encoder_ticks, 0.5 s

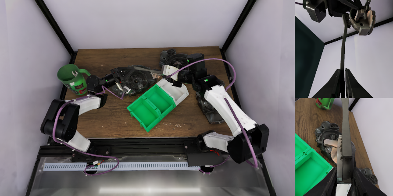R joints 18 69 60 -25 -29 -55, 317 -116 275, 54 68 -50, 81 -26 52, 22. L joints -21 94 41 75 49 96, 334 43 307, 31 -92 24, 45 -7 -89, 6. Camera -141 -13 916, 46 -1 -89, -6 -100 -2
2248,2833,2727,1758,1718,1420,22,1808,3112,2514,2902,2604,3137,6

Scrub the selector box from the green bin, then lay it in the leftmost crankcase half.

2248,2833,2727,1761,1717,1420,0,1794,3122,2530,2880,2605,3144,0
